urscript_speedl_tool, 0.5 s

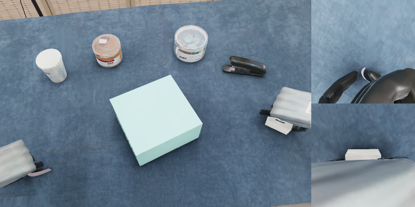R 324 613 288, 1 100 0, -85 1 53, 71, tips -15 81 132, -24 138 147, -31 82 98, -43 82 79, -60 84 69. L -344 627 156, 0 100 0, 77 0 64, 16, tips -1 90 117, 15 106 150, 20 80 97, 33 81 78, 48 86 68. Camera 633, -2 87 49, 100 2 0

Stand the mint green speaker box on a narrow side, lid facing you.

speedl(in_tool([0.006, -0.002, -0.016, 0.00, 0.00, 0.00]), a=5) # right
rq_move(57) # right
set_thumb([0.000, 0.000, 0.000]) # right
set_index([0.000, 0.000, 0.000]) # right
set_middle([0.000, 0.000, 0.000]) # right
set_ring([0.000, 0.000, 0.000]) # right
set_little([0.000, 0.000, 0.000]) # right
speedl(in_tool([-0.001, 0.003, -0.015, -0.01, -0.02, -0.01]), a=5) # left
rq_move(196) # left
set_thumb([0.000, 0.000, 0.000]) # left
set_index([0.000, 0.000, 0.000]) # left
set_middle([0.000, 0.000, 0.000]) # left
set_ring([0.000, 0.000, 0.000]) # left
set_little([0.000, 0.000, 0.000]) # left
